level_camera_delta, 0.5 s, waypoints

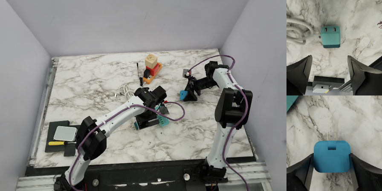R 228 844 436, -76 65 2, 22 22 95, 65. L -33 815 267, 0 100 -1, 33 -1 -94, 67. Camera 889, -1 89 45, 100 1 0

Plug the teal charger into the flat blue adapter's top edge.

R490461484466540500458 L499494500500496500501
